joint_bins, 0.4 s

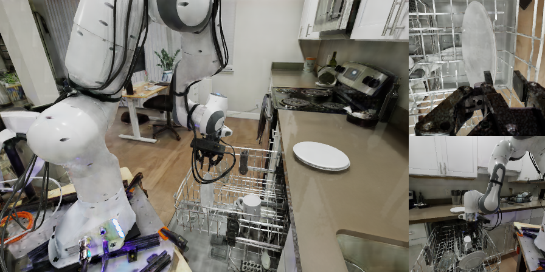R joints -29 27 34 -143 -25 160 -11, 426 110 -80, -9 12 -99, -62 77 15, 27. Camera -16 -501 451, 52 73 -44, 81 -58 0

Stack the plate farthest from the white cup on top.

150 145 104 134 115 142 138 83
